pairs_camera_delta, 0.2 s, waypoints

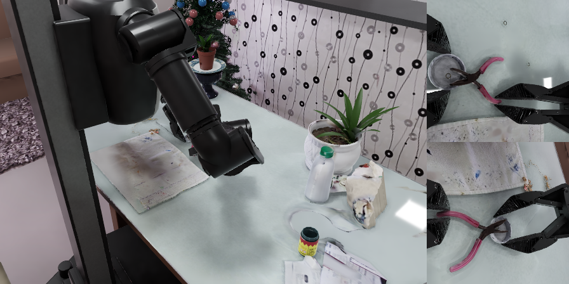R -71 42 1416, -44 20 88, 88 -8 46, 9. L -94 -16 1509, 44 89 -8, -78 33 -53, 48. Camera 803, 0 -85 -53

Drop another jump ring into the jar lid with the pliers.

R: position x=+5 y=-5 z=-10 rotation rx=+0.0 ry=+0.1 rz=-0.2 grip=-9 | L: position x=+0 y=+0 z=+0 rotation rx=-0.1 ry=+0.0 rz=+0.0 grip=-8
